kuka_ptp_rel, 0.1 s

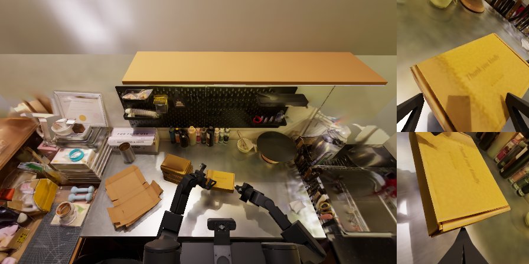R joints -15 41 30 -105 -17 27 29, 432 -161 152, 64 56 -53, 77 -47 44, 0. L joints 23 -5 -16 88 43 -20 -67, 483 5 171, 38 -74 -56, -70 -62 35, 99. Camera -92 77 1235, 68 0 -73, 0 -100 0

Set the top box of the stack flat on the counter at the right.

R: PTP_REL {A1 1.68, A2 1.63, A3 -0.88, A4 -0.06, A5 -0.10, A6 -0.07, A7 -1.89}
L: PTP_REL {A1 -0.69, A2 0.59, A3 -1.31, A4 0.50, A5 -0.96, A6 0.58, A7 0.33}
L: GRIP(99.1)
